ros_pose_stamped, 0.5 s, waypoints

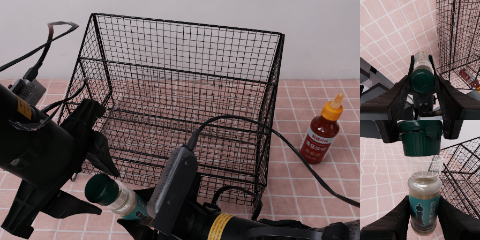R 225 83 117, 45 80 -39, 89 -38 25, 36. L 210 113 201, 14 -36 -92, 87 -40 29, 38. Camera 26 12 510, 69 1 -73, 0 -100 -2
right_pose: {position: {x: 0.2248, y: 0.0827, z: 0.1171}, orientation: {x: -0.658, y: -0.513, z: -0.509, w: 0.211}}
right_gripper: {position: 0.0363}
left_pose: {position: {x: 0.2102, y: 0.1128, z: 0.2010}, orientation: {x: 0.836, y: 0.512, z: -0.036, w: 0.194}}
left_gripper: {position: 0.0383}

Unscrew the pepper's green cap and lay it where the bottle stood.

right_pose: {position: {x: 0.2275, y: 0.0826, z: 0.1211}, orientation: {x: -0.659, y: -0.501, z: -0.513, w: 0.226}}
right_gripper: {position: 0.0000}
left_pose: {position: {x: 0.2370, y: 0.1681, z: 0.1882}, orientation: {x: 0.831, y: 0.533, z: -0.027, w: 0.153}}
left_gripper: {position: 0.0000}
